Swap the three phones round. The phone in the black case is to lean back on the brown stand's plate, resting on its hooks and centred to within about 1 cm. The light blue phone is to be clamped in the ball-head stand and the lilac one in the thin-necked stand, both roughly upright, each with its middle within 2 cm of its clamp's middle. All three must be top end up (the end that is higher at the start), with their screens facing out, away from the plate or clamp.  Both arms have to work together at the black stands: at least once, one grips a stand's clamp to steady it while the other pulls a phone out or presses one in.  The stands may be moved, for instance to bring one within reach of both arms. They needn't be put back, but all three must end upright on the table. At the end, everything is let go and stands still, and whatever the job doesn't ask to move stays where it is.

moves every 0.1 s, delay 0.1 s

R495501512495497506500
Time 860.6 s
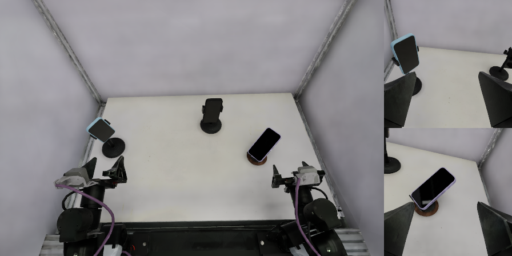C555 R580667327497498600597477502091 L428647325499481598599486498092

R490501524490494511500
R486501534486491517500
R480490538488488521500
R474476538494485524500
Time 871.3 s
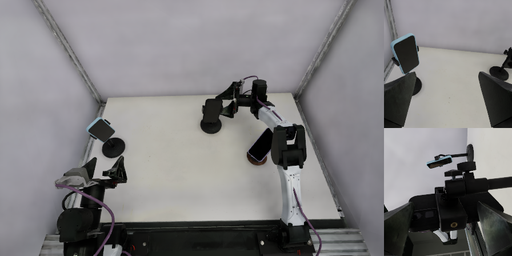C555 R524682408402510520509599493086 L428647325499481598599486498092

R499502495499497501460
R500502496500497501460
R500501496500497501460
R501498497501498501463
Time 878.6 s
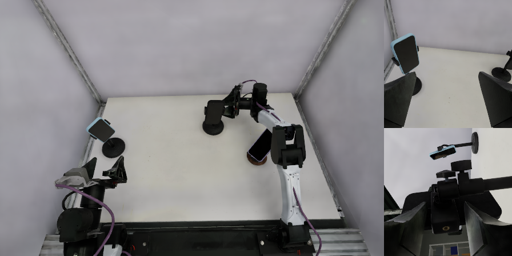C555 R525684405401505512504599488052 L428647325499481598599486498092

R500501499
R500502499501501500460
R500501499501501500460
R500502499500501500460
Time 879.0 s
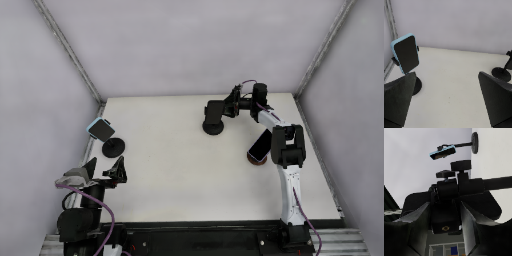C555 R525683405401505512504599490036 L428647325499481598599486498092

R500505498498501499464
R500505498498501499464
R500506498498501499464
R500505499
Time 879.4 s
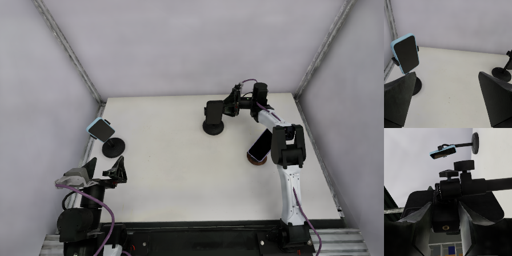C555 R525683405401505512504599490036 L428647325499481598599486498092

R500505499
R500505499
R500505499
R499505499
R499505499
R499505499
R499505499
R499505499
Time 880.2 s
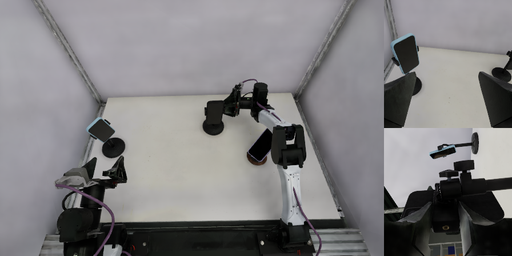C555 R525683405401505512504599491036 L428647325499481598599486498092

R499505499
R499505499
R499505499
R500504499
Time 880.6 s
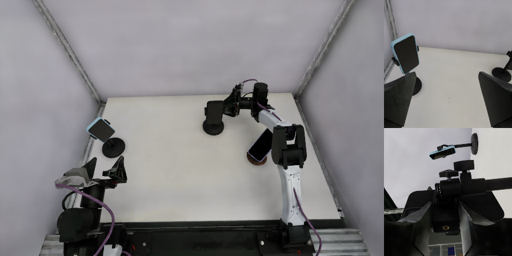C555 R525683405401505513504599491036 L428647325499481598599486498092

R500504499
R500494499499500500490
R500484500
R500474500
R499464501500500500490
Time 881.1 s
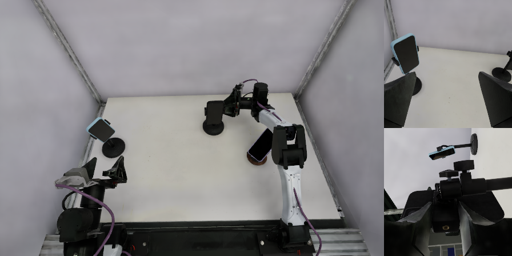C555 R525683405401506513505599490036 L428647325499481598599486498092

R493454503501503501490
R487444504502506501490
R478438505504511502490
R469433505506514502490
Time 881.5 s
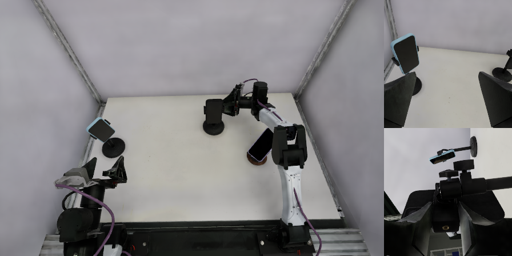C555 R524682406402509518506599485036 L428647325499481598599486498092

R473435502509510503490
R469434503512511503490
R468433504514512504490
R466435506516516504490
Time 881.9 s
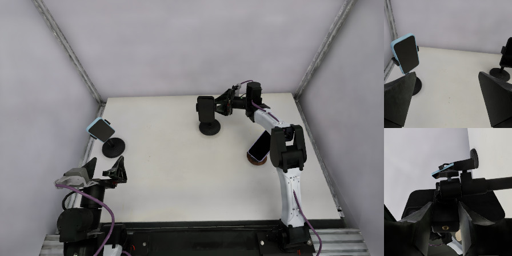C555 R516681407406515529509597477036 L428647325499481598599486498092

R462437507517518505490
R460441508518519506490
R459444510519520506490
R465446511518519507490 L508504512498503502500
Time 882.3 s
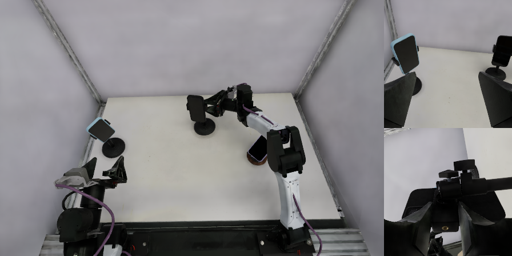C555 R505681407412520543510596476036 L428647325499481598599486498092

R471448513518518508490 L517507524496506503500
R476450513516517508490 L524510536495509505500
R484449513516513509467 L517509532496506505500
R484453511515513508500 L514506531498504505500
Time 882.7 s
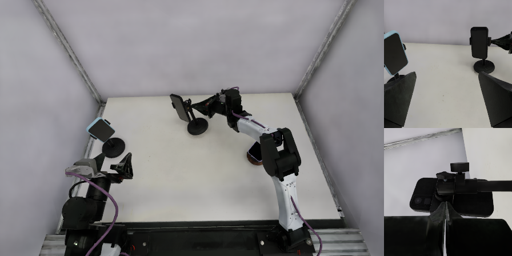C555 R495680408420519557509598480000 L435652333509490599599488489092

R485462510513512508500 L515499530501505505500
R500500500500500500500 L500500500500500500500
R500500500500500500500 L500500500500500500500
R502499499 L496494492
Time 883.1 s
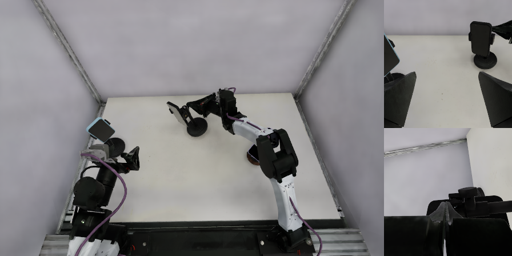C555 R492680409423519561509598480000 L437655338511495599599490488092

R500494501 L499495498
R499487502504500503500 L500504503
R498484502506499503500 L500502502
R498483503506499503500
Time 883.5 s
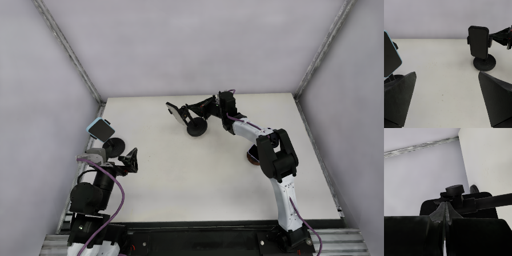C555 R492683408423523560511597476000 L437653337511492599599490488092

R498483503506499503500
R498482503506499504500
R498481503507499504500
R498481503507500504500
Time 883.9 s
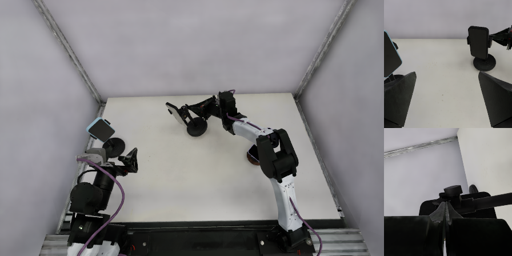C555 R492684408423524560511596476000 L437653337511493599599490488092

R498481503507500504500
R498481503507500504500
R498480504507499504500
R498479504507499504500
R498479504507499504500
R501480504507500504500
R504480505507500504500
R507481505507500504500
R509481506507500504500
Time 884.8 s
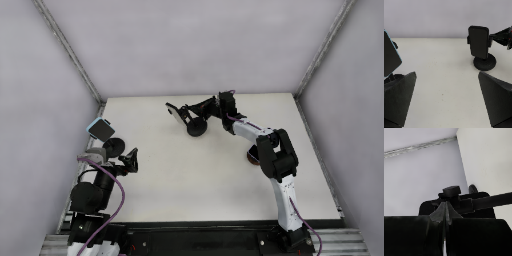C555 R493684408424524560511596475000 L437653337511493599599490488092

R512482506507500504500
R512480506508500504500
R511480505508499504500
R509478505509499504500
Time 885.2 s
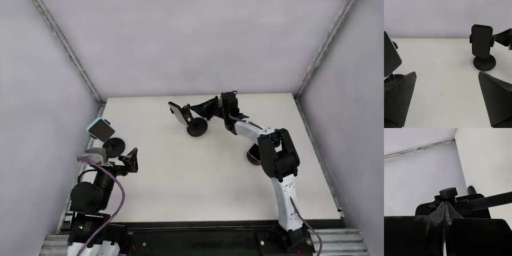C555 R496686409424525560511596474000 L437653337511493599599490488092

R508476504509498504500
R507476504509498504500
R507476503509498504500
R506476502510498505500
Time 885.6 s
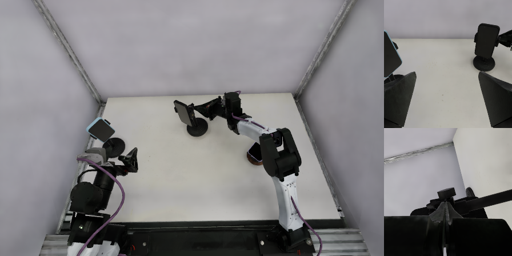C555 R500687410425526561512596473000 L436653337511493599599490488092

R506476502510497505500
R505476501510497505500
R504475501510496505500
R503474500510496505500
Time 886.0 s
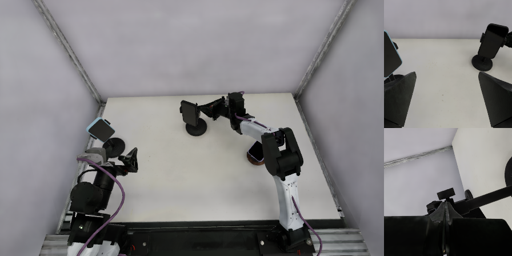C555 R504689412427526563511596473000 L436653337511493599599490488092

R501475499510495505500
R502478499509496504500
R503479500509496504500
R504481500509496504500
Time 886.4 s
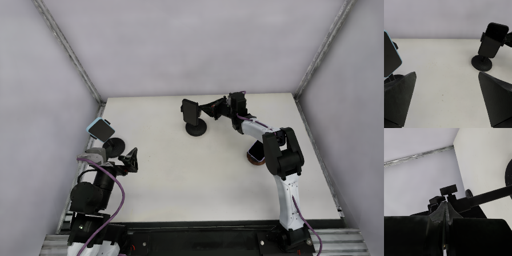C555 R505688411425525562510596474000 L436653337511493599599490488092

R506481501509497504500
R508482503509498503500
R509483504509498503500
R510483505509498503500
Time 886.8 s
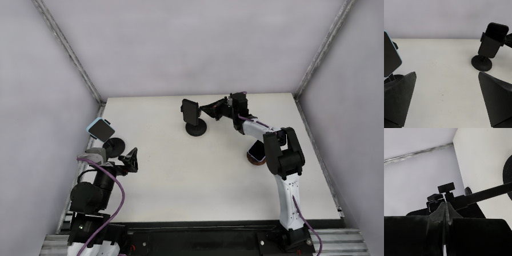C555 R507689411424524560510596474000 L436653337511493599599490488092

R511483505509498503500
R513484505508499503500
R516485505508499503500
R518485505508499503500
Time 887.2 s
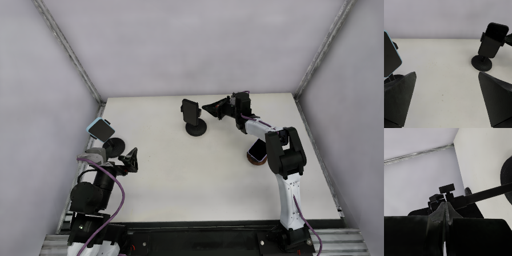C555 R511689412424524561510596474000 L436653337511493599599490488092

R517482497510499505540
R516479490512500506540
R510476479514501508540
R505465475516501510540
